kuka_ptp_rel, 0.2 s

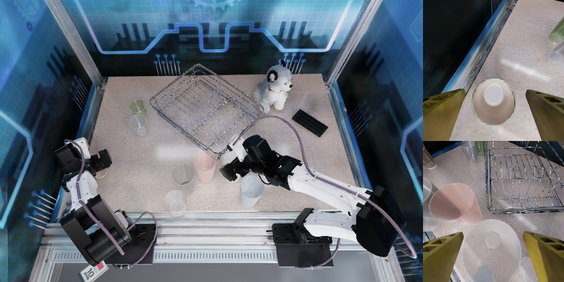R joints 45 66 39 -16 0 0, 234 -67 141, 50 52 -70, 71 -70 -1, 93. L joints 38 63 29 -13 10 9, 252 466 98, 62 28 -73, 41 -91 1, 93. Camera -173 3 961, 51 1 -86, 0 -100 -1

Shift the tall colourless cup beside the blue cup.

R: PTP_REL {A1 0.18, A2 -0.08, A3 -1.00, A4 0.83, A5 -0.01, A6 0.27}
L: PTP_REL {A1 -0.21, A2 -0.03, A3 -0.09, A4 0.19, A5 -0.24, A6 -0.23}
